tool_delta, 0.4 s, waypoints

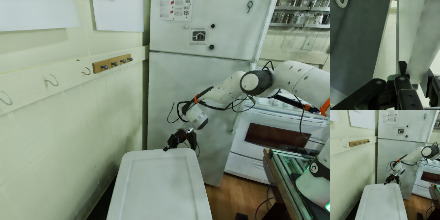R 45 623 712, -65 26 -71, -17 -97 -20, 17. Camera 395, 3 45 89, 100 -6 0

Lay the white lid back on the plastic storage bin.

R479481478501503498483
